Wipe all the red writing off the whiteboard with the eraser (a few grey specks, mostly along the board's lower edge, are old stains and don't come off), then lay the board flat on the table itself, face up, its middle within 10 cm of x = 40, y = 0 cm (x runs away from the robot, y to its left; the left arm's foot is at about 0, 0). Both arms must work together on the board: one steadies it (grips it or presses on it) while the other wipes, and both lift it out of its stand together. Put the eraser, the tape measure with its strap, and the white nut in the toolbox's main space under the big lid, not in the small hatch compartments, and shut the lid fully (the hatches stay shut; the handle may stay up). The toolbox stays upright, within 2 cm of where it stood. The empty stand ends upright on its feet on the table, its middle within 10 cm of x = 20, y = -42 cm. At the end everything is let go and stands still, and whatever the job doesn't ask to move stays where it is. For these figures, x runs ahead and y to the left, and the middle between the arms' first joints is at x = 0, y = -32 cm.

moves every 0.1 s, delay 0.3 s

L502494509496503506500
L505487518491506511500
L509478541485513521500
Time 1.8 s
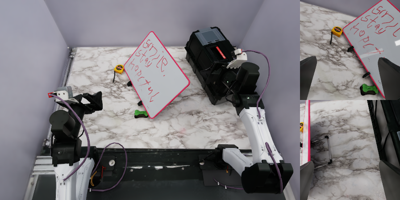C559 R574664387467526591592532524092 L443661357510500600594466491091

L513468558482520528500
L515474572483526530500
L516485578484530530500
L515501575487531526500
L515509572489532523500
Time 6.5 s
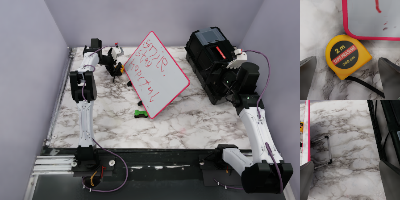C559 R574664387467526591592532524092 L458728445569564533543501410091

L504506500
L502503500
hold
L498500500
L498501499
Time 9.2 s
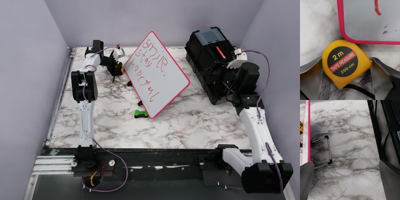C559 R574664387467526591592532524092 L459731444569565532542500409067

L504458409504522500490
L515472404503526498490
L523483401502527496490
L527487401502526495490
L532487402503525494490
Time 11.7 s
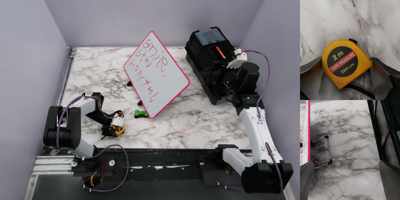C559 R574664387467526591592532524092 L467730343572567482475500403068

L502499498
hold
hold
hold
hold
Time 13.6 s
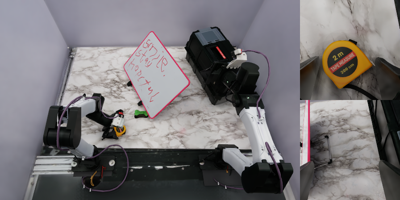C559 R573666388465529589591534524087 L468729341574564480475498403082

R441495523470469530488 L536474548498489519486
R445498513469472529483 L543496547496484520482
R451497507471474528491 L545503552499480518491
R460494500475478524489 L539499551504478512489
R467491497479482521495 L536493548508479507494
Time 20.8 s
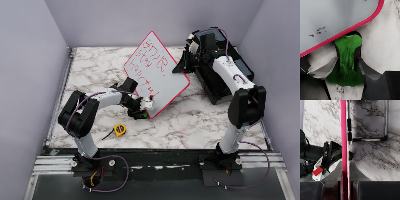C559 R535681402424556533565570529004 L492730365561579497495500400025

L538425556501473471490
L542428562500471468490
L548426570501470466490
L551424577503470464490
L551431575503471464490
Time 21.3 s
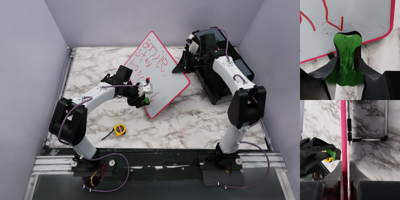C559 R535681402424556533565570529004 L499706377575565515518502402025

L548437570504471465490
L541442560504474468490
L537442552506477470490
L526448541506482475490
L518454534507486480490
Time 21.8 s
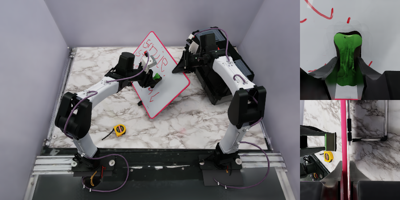C559 R535681402424556533565570529004 L515689399584536540547488413025

L511464525506490486490
L508471520507493490490
L506477516506494494490
L505481514506495495490
L505483514506496497490
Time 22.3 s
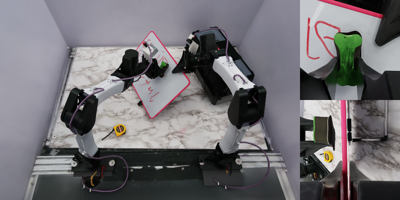C559 R535681402424556533565570529004 L521680406584520551554478419025

L505484513506496497490
L504485511506497498490
L502490507504497498490
L500495504
L500499502
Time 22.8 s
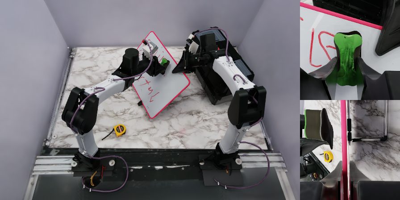C559 R535681402424556533565570529004 L523677409583516554556479420025

hold
hold
hold
hold
hold
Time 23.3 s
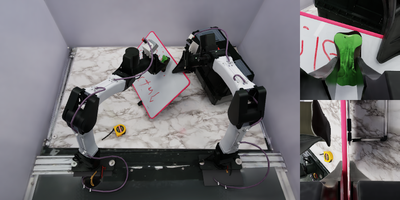C559 R535681402424556533565570529004 L523675410582513556558481421025

L504505502
L508509504
L512514507
L513516509
L499510530
L485504550
L468505564
R498499499 L454519568
R498499499 L453526559497501503490
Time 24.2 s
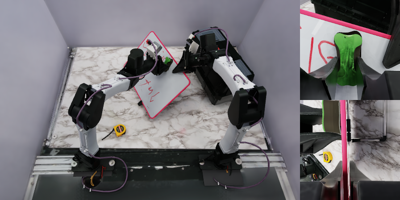C559 R536681402425557534566569529004 L527678416583512555556481419024

R498499499 L460523551497503503490
R498499499 L469518544497505503490
R498499499 L472516540498505503490
R498499499 L472516540497505504490
R498499499 L470517541496504504490
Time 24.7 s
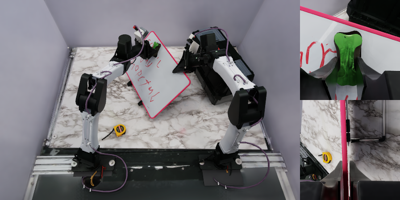C559 R536681402425557534566569529004 L511681444580510559560481422024

R498499499 L477521518495503504490
R498499499 L484526493494503504490
R498499499 L504522459494503503490
R498499499 L521510439496504503490
R498499499 L534502424498504502490
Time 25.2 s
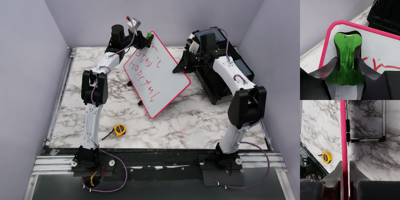C559 R536681402425557534566569529004 L502684459580510559560481422024

R498499499 L544495418500504502490
R498499499 L545494416501504501490
R498499500 L540498418
R498499500 L535502421
R498499499 L531505422
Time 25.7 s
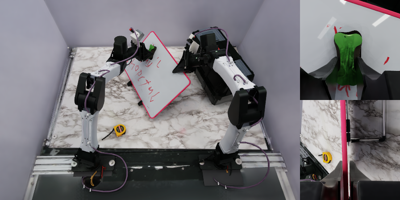C559 R536681402425557534566569529004 L511686434581513557558480421024

R498499500 L515511445
L499516468
L474525507497498501490
L456532532496498501490
L444536549496498502490
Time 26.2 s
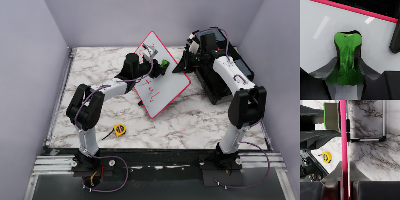C559 R536681402425557534566569529004 L524684409584511554555482418024

L442538554497500502490
L456525550499502502490
L468516544500505501490
L475510542500505502490
L475510542499505503490
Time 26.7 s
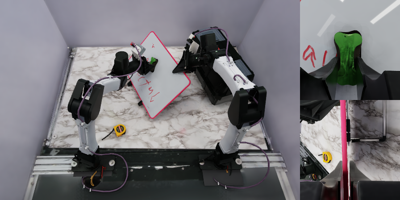C559 R536681402425557534566569529004 L505694427579513559561479423024

L473514542497504503490
L470517543496503503490
L473518534495503503490
L477517526495503503490
L486516510495503503490
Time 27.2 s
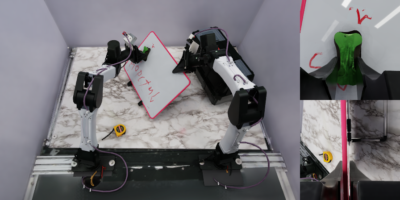C559 R535681402425556534565570529004 L497693447581509558559482421024

L492513501495503503490
L495513495495503503490
L496511495496503502490
L496510496497503502490
L496510496497503502490
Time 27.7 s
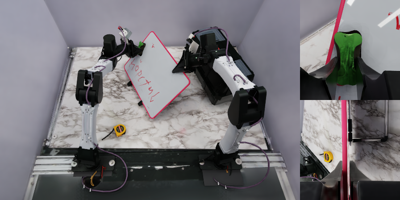C559 R535680402424556534565570529004 L492695455581511558559481421024

L495509497497502502490
L496508498
L497506499
L499505500
L500503500
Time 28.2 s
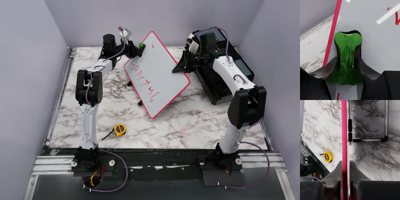C559 R535680402424556534565570529004 L491696454582513556557480420024

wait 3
L508494498
L516488497
L525480494
L532472493
L540464491
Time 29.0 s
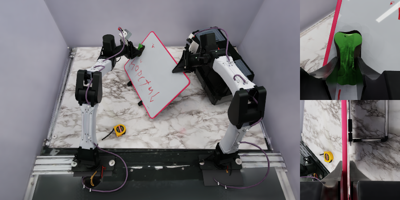C559 R535680402424556534565570529004 L491697454582514555557480420024

L547457488
R501501501 L548457480
R501501500 L548459473
L535472469501502498490
L521488468499502498490
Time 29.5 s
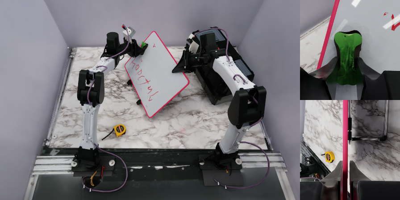C559 R535680402424556533565571527004 L498693455580516558560481422024

L495508481
L476520495
L464528504
L455537508
L462539501
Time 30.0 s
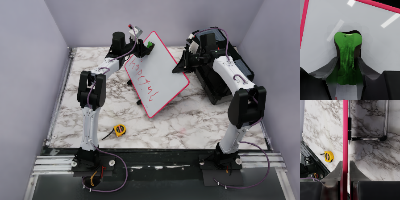C559 R535680402424556533565570529004 L504689448582514556558483420024

L474533489
L503515462502503499490
L526499443503503499490
L541491426502504499490
L550484421503504499490
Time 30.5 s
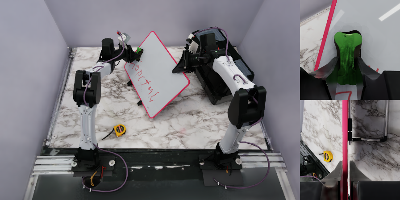C559 R535680402424556533565570530004 L487703449580516558560479423024

L553484419504504498490
L548488420503502498490
L544492421
L541494422
L540497421498500498490
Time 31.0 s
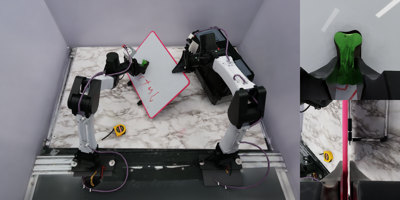C559 R535680402424556533565570530004 L500701422581516556558481421024

L538499420497499497490
L527508426496499498490
L516516434496498498490
L496526456495498498490
L482533473495498499490
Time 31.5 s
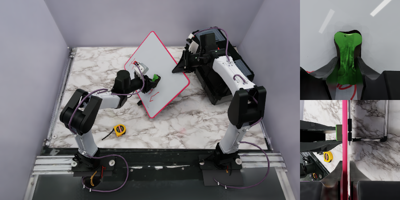C559 R535680402424556533565570530004 L514699393582513555556484419024

L470529507495498499490
L465524534495499500490
L461519556495499500490
L462513566496499500490
R501501497 L466510565497501501490
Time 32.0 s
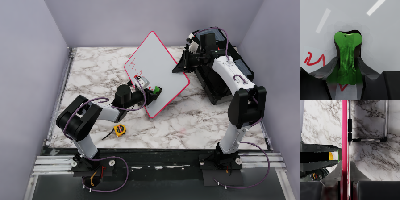C559 R535680402424556534565570530004 L510705387583512555556483419024

R501501497 L468508562498502501490
R501501497 L471507557498503501490
R501501497 L473508554498503501490
R501500497 L476506548498503501490
R500501497 L478506545498502502490
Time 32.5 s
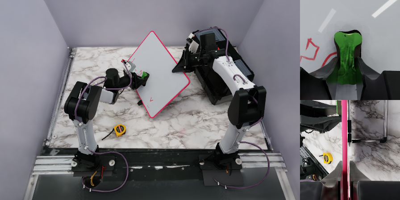C559 R535680403425556535565570530004 L494709416581513558559481422023

R500500497 L478506543498502502490
R501500497 L478506544
R500500498 L476509539
R500500498 L473514534
R500500498 L483518504
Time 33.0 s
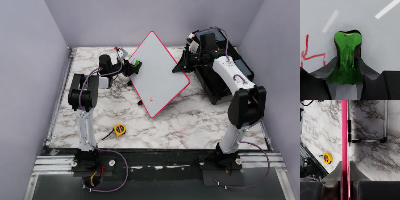C559 R535680403425556535565570530004 L484709437582513556558481421023

R500500498 L494517478
R500500498 L515510450
R500500498 L531498434
L543491425
L550485424503503499490
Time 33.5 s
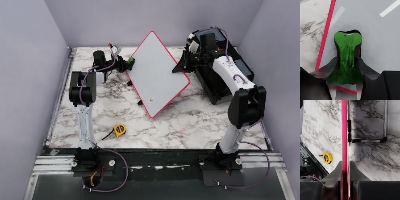C559 R535681402425556534565570530004 L475717441580515558560479422023

L548486424504502499490
L544490424502501498490
L542493423
L542494421
L541494420499501497490
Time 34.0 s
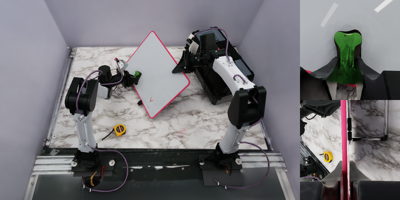C559 R535681402425556534565570529004 L488716413581516556559482421023

L539496420498500497490
L525491429497499497490
L511487437496499498490
L495484457496498498490
L483480477498496498490
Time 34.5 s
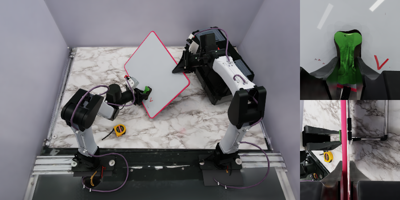C559 R535681402425557534565570529004 L503713385582514555557484419023

L484485492499495498490
L487495496497495499490
L492502496496496499490
L494503496497497499490
L494500497498497498504
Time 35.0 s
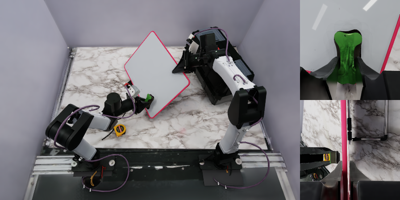C559 R535681402425557534565570529004 L502707374584514553555483418023

L494498497499497498500
L495496498500497498490
L497493501501498498490
L499494502
L500498502501499499504
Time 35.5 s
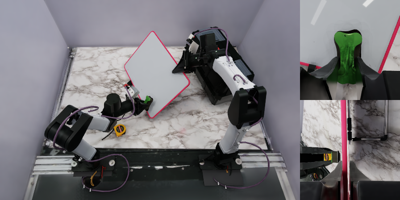C559 R535681402425557534565570529004 L501709372583517553556480420023

hold
L501499501501500500490
hold
hold
L501500499501501500504
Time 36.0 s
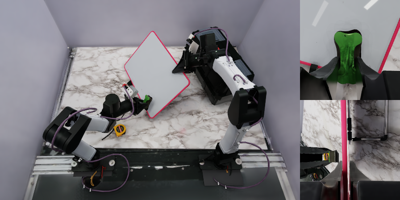C559 R535681402425557534565570529004 L500708373582515555557480421023

L499503495501504506500
L498507490500508512490
L494511479499515520490
L491511470499521525504
L491514462498526530500
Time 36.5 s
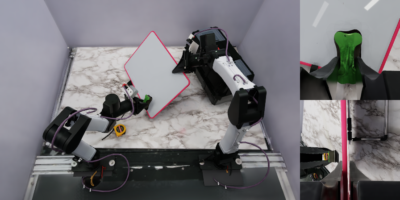C559 R535681402425557534565570529004 L500708372582517555557481420023

L490520456496529533490
L490529450493533538490
L489534445492535541504
L489533443492537540500
L485532444492537538500
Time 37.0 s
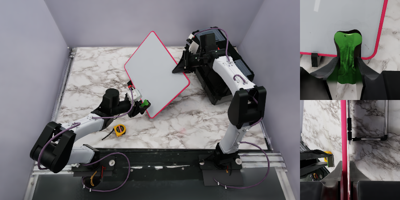C559 R535681402425557533565570529004 L497709365583541538542499409023

L481539453492531533490
L479541460493527528490
L483540471495519519504
L488534481496512512500
L493524488498507506500
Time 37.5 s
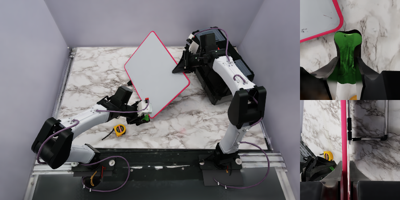C559 R535681402425557533565570529004 L495720350568573505504503400023

L495521490498505504500
L498513491498505502500
L499508493498504501500
L499505492498504501500
L499504491498504501500
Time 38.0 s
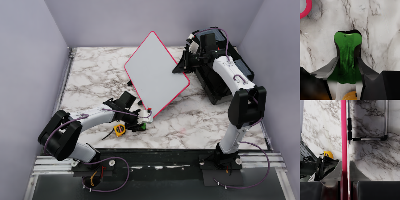C559 R535681402425557533565570529004 L492729347561579499497502400023

L498505490497504502500
L497505489497504502500
L497505490497503502500
L497504490496502502500
L498503492496501501500
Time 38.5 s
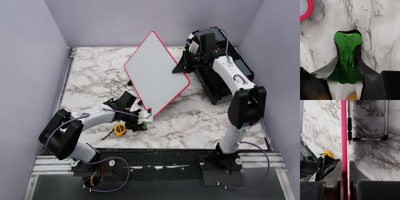C559 R535681402425557533565570529004 L493729348561579500495503400023

L499502494497501501500
L500500496
L501499497
L501499499
hold
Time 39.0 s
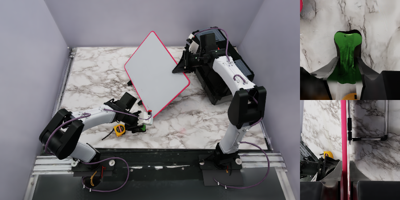C559 R535681402425556534565570529004 L492730346560580497493501400023

L502499500
L502498501
L501498501
L501498501
L501499502
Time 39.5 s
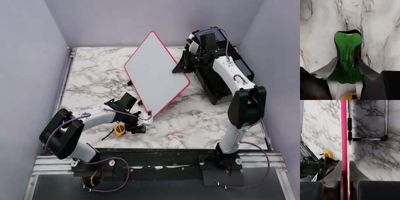C559 R535681402425556534565570529004 L492730345560580496493500400023

L501499502
L501499502501500499530
L501499502501500499530
L501499502501500499524
L501499502
L501499502
